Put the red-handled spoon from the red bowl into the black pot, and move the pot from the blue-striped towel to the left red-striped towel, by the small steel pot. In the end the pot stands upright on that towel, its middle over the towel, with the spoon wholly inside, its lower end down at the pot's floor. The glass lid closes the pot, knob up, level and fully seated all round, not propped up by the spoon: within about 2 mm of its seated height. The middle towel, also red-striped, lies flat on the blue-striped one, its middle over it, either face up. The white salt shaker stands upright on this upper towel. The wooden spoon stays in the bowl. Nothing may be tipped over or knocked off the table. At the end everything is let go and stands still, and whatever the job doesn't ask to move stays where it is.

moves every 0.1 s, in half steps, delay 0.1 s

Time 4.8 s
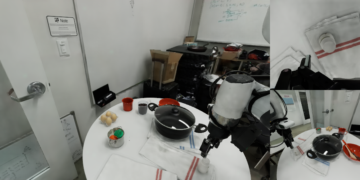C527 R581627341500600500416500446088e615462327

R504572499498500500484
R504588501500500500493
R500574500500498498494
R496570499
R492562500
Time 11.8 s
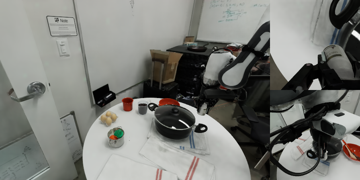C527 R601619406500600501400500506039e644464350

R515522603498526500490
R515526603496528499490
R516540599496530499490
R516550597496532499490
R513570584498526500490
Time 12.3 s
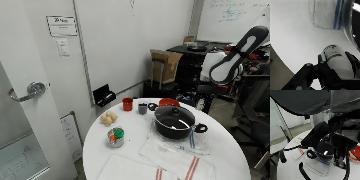C527 R605622422500600501402499521039e646472355

R511584571498518498490
R506596554498512498490
R502600541498510498490
R500576533498508498490
R499568528500508498490
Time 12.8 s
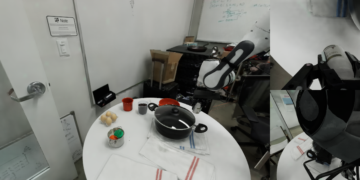C527 R607636430499600500404499527039e645486361

R499558528500506498490
R499554526500506498490
R499544524
R500540522
R500534520
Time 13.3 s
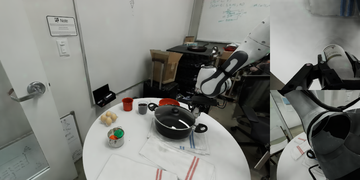C527 R607646431499600499404499529039e645496363

R500530520
R501526518
R501524518
R501524518
R503524519
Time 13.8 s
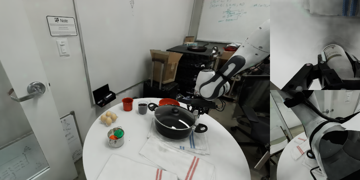C527 R607651431499600499404499529039e645501363

R503520519
R503514519
R503508519
R503508517
R503506515
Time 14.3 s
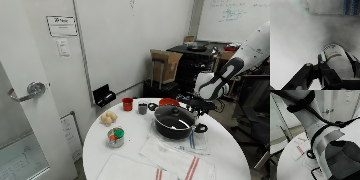C527 R607653432499600499404499529039e644503363

R504506511
R503506505
R504506503
R504506501
R504506499
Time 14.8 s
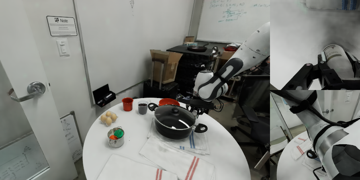C527 R607653434500600500405500530039e644504363

R503506496
R503506496
R503506496
R503506496
R503506496
R503506496
R503506496500500500525
R503506496500500500525
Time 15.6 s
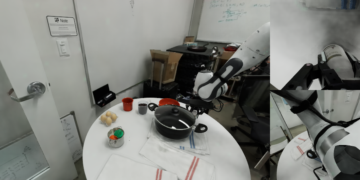C527 R607653434500600499405500531039e644505363

R503506496500498500525
R502504498500498500518
R500494502502500500509
R497488506
R497486506
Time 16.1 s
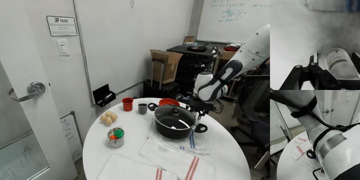C527 R607655433501600499405501530064e644506363

R498488502
R498490498
R499490496
R501492494
R501492494
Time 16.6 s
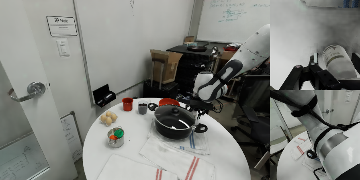C527 R607655434500600500405500531064e644505363

R501464492
R501436492
R501392492
R502356490
R490338478
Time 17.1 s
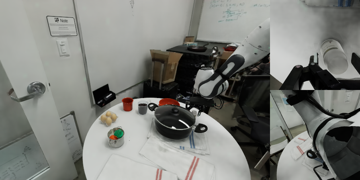C527 R606646436500600502405499531064e644498362

R478334463
R461356446492486499500
R449380437492472499500
R441414434494464497500
R437438437494460497500
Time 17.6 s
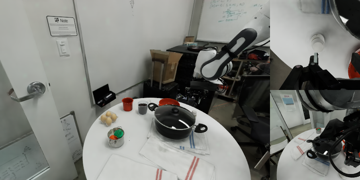C527 R598619432499600502403499525064e644477357

R436454441494460497505
R433462447496462499505
R432462453496462499506
R431462455496462499500
R431460456496462497500
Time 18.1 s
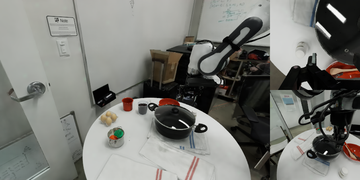C527 R584610422499600501400499504070e641469352

R432458459496462497500
R455468471496472497500
R460472474496474499500
R465476479496476499500
R465478479496476499500
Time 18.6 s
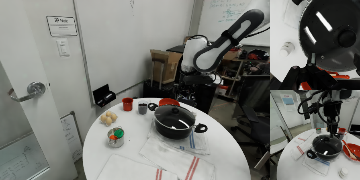C527 R572604415500600501401500487071e637466349

R472480485498480498500
R474482487498482498505
R478484490498484498505
R481484492496484499500
R483486495496486499500
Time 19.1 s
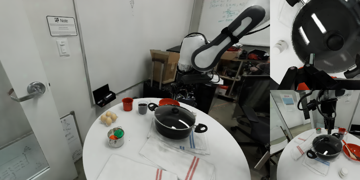C527 R566602411500600501402500478076e636465348

R484486497496486499500
R484486497496488499500
R482486499498488498500
R484488499498488498500
R487490502498490498500
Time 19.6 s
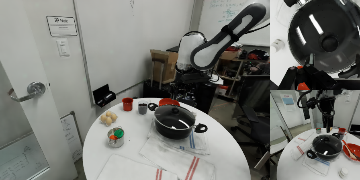C527 R564600409500600501403500474076e635465347

R491492504496492499500
R497494507496492499500
R496494509496494499500
R496494509498494500500
R496494509498494500500
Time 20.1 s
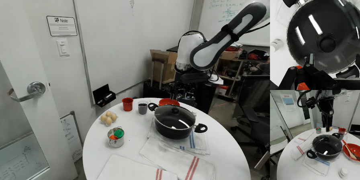C527 R563600409500600501404500472076e635464346

R496496509
R495498505
R495502503
R496504499
R496506499
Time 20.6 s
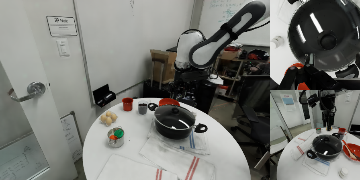C527 R563598410501600501405501470076e635464346

R496508499
R496508499
R498506500
R498504502
hold
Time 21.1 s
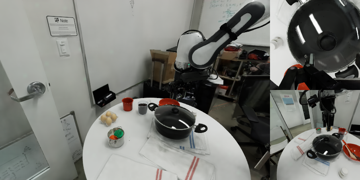C527 R563599410501600500405501470076e635465347

hold
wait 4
R500522500
R502544500
R502568502500500500493
R501582506502500500493
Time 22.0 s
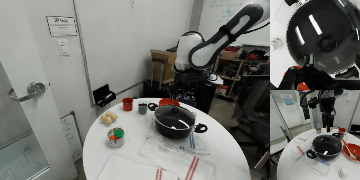C527 R563602409500600499405500470075e635467348

R500566512502500500495
R499562514
R497552516506498499500
R497548514507498497500
R497538514507498497500
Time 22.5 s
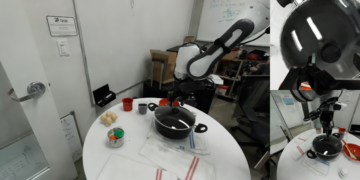C527 R563614409499600497404498471070e633474351

R498534512509498498500
R499530514509498498500
R500526512509498498500
R500524512507498497500
R500524512507498497500
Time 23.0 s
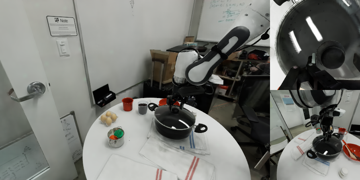C527 R563619409499600497404498471070e632479352

R500524512507498497500
R502522513507498497500
R502516513509498498500
R502510511509498498500
R500506510509498498500
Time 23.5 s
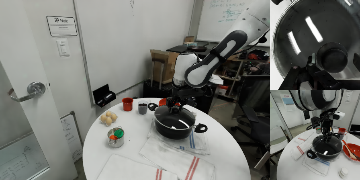C527 R563623409499600496404498471070e631481353

R500504510507498497500
R502504511507498497500
R502504509507498497500
R501504506507498497500
R499502504
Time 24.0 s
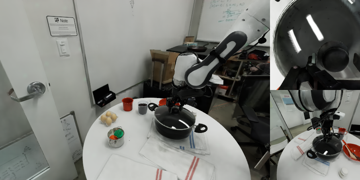C527 R563623410499600498405499470070e631481353

hold
hold
hold
hold
hold
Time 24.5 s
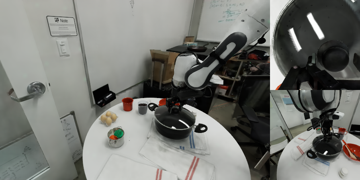C527 R563623410500600500405500470070e630482352

hold
hold
R500500498500500500460
R500500498500500500460
R500500498500500500460
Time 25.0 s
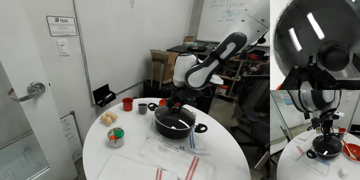C527 R563623410500600500405500470062e630482352

R500500498498500500460
R503500496498500500460
R503500496498500500460
R503500496498500500460
R503500496
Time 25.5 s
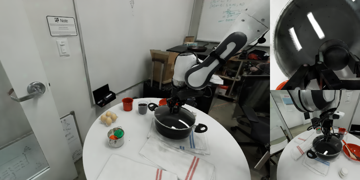C527 R563623411500600501405500470046e630481352

R503500496
R503500496
R503500496
R503470496
R503440496
R506412479
R507386465
R512394437
R519414412
R526440395
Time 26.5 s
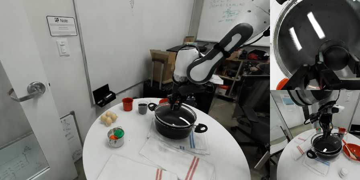C527 R562615407500600500405500469046e632475351

R527456391
R524464393
R523464399
R522462402506502501490
R523460409508502501490
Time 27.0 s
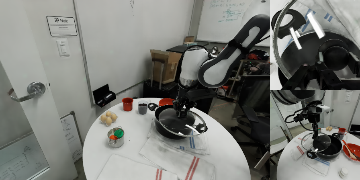C527 R565614387501600496405499470046e632465345

R525458411510500502490
R524458413510500502490
R524458413508500500490
R523458413508500501490
R522460415510500502490
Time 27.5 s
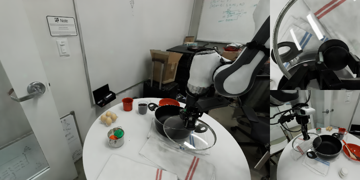C527 R568614369501600496405500470046e630459339

R522460415510500502490
R522464415510502502490
R520466414507502503490
R517478420507502503490
R516488424507500503490
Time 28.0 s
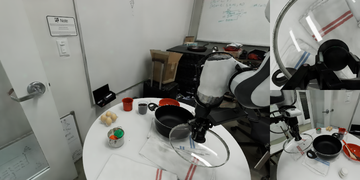C527 R572614350502600497405501470046e627454332

R514510437507500503490
R510526447507500505490
R502546466507500505490
R496564479505502505490
R491578492503502505490
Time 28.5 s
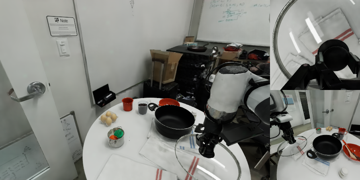C527 R576621338503600498405502470046e619457326

R485584503503500505490
R479560512505500507490
R477556516505500507490
R477546516505500507490
R475542516505500507490
